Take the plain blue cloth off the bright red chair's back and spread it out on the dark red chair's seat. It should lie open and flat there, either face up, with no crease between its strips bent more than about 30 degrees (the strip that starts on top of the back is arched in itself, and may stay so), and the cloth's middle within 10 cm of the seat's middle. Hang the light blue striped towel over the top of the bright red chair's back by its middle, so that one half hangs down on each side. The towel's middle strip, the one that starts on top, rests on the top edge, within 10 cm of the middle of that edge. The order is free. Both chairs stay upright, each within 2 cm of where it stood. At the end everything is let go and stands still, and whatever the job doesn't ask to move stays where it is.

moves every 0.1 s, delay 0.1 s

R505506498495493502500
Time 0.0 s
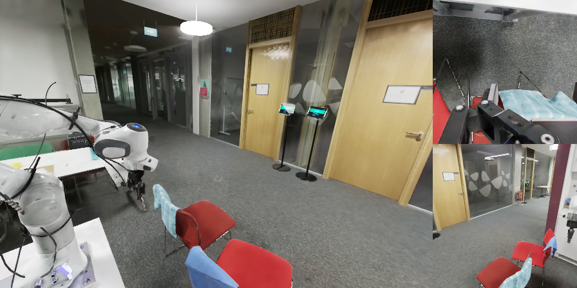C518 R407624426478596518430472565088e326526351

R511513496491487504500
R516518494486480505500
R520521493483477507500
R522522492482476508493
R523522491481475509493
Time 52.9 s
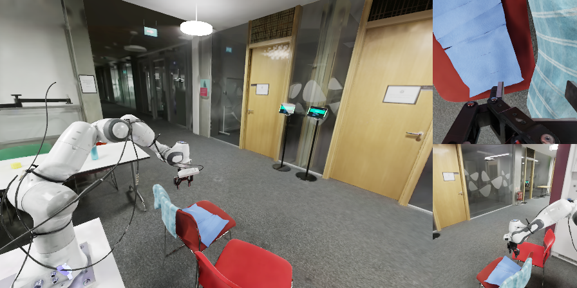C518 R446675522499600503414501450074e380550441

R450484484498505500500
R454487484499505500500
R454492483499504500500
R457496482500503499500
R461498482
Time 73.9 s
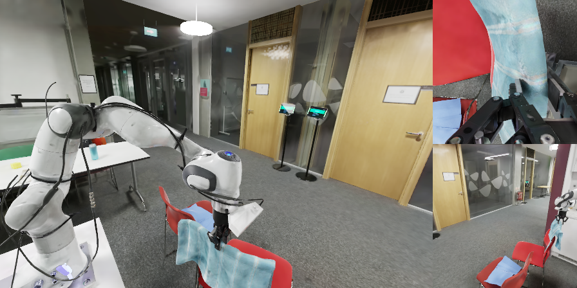C518 R509637371498600502435500424035e399531390

R498499500
R498499500
R498499500
R498499500
R498514501
R498529502
R498531502
R500540502
R502545502
R502537502e511508494
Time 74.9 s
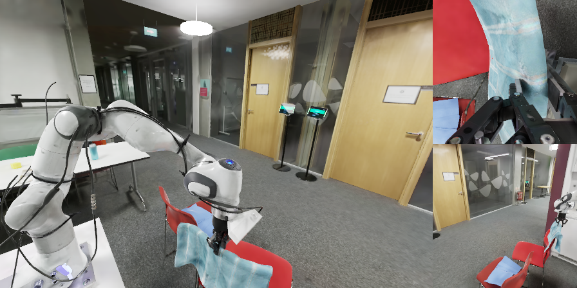C518 R508645372495600503435499424035e402533391

R502540502e513509492
R502542502
R501532499
R502535501
R504538504
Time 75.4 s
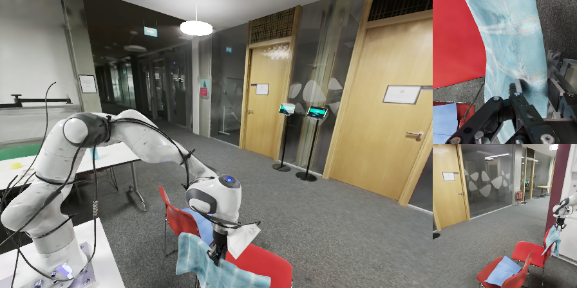C518 R508659373495600503435499424035e407538390

R506543507e517516495
R507546508e519519493
R506535505
R506531502
R508526502
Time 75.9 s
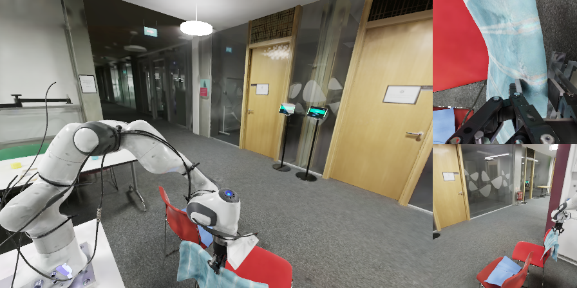C518 R509673375495600504436500423035e413543389

R508524503498501498490
R508523503e511512492
R507521503498502498490e510511490
R507518501498502498490
R506513499498502498490
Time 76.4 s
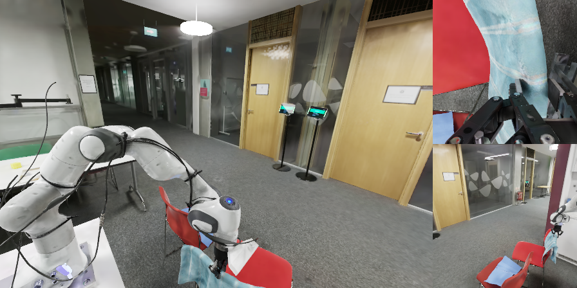C518 R510681377495600505436501423035e416547388

R505512499498502498490
R505512499497502499490
R505513500497502499490
R505514500497502499490e506507493
R504513500497502498490e505506492
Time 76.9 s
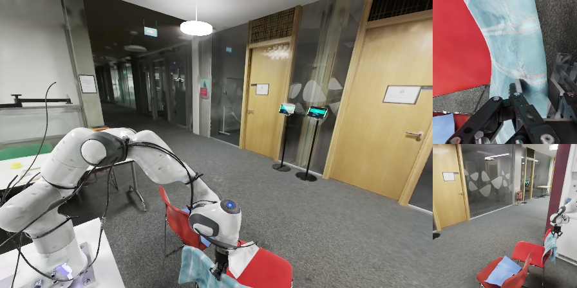C518 R510684377495600505436501424035e418549386

R504510499497501498490
R503508498497501498490
R503507498497501498490
R503507498497501498490
R503507498497501498490
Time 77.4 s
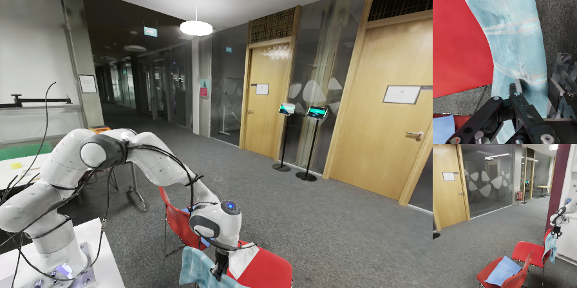C518 R511685378495600505435501424035e418550385

R502506498
R500504498
R499503498
R498502498
R498501498
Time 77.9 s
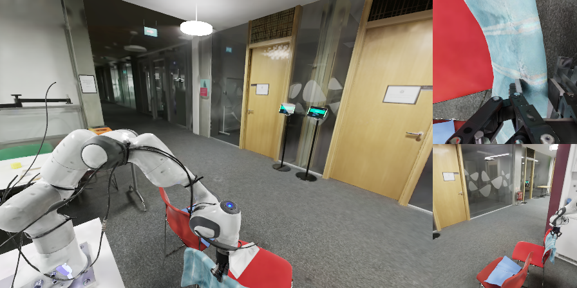C518 R512686378497600503434500424035e419551385

R497501498
R497501498
R497501498
R497501498
R497501498
R497501498
R497501498
R497501498500500501516
R497501498500500501516
R497501498500500501515
R499499500500500500509
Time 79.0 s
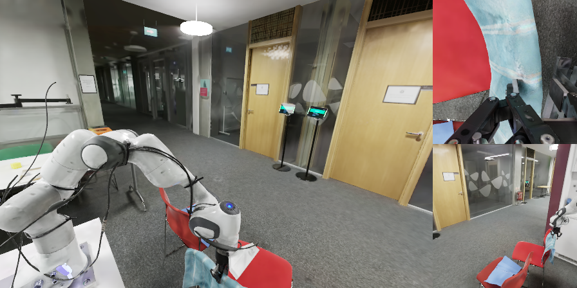C518 R511687377497600502435499424046e419551385

R501496503
R501495504
R501495505
R501495505
R501495504
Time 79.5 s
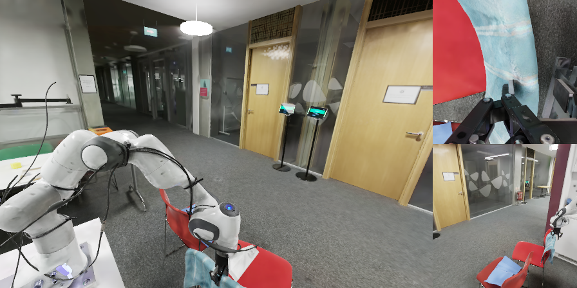C518 R511688376497600502434499425050e419551384

R501495504
R500496502
R500493501501500500521
R499491500501500501521
R498476500501500501528
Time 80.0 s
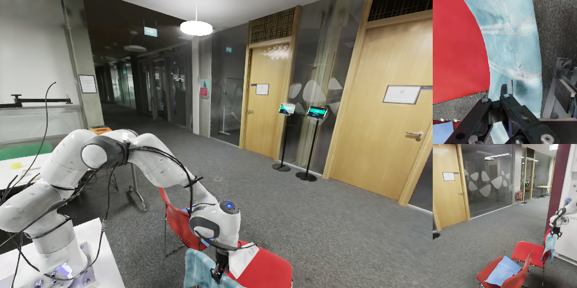C518 R512686377498600502435500424058e418550385

R497463499501500501519
R495444499501500502517
R492431498500500503508
R490446497500500503507
R489467497e483482495
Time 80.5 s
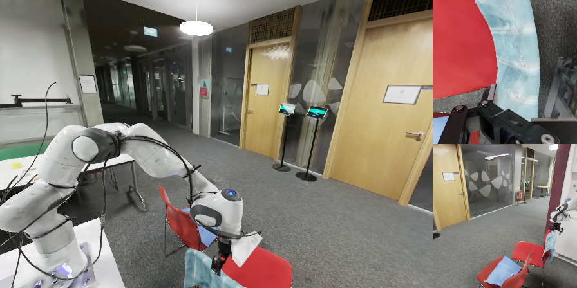C518 R514671378499600504435502424088e414544384

R488489497499501503500
R489503497499501503500
R490506497499501503500
R493505497499501503500
R496502498
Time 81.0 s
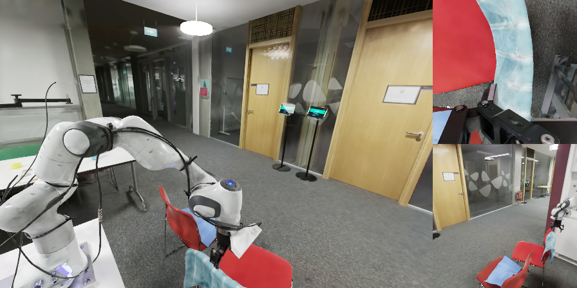C518 R512665378498600503435501424088e410540384

R498501499
hold
hold
hold
R502499500
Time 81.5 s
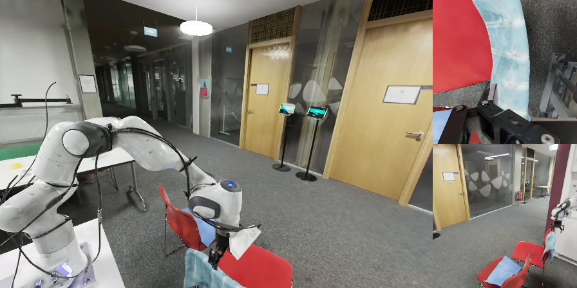C518 R511665377497600502435500424088e410540383

R502499500
R502499500
hold
hold
hold
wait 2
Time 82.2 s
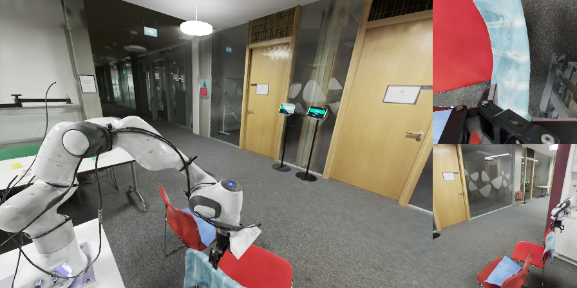C518 R511665377497600502435500424088e410540383

hold
hold
hold
hold
hold
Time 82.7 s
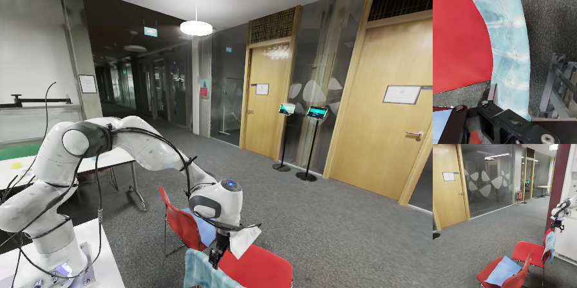C518 R511665377497600502435500424088e410540383

hold
hold
hold
hold
hold
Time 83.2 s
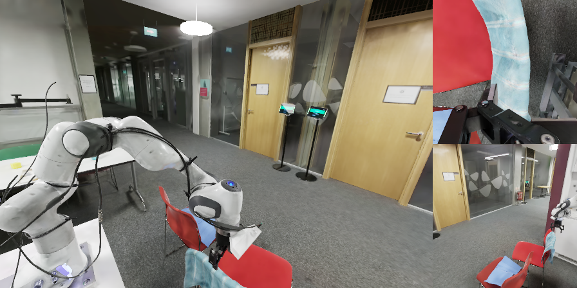C518 R511665377497600502435500424088e410540383

done
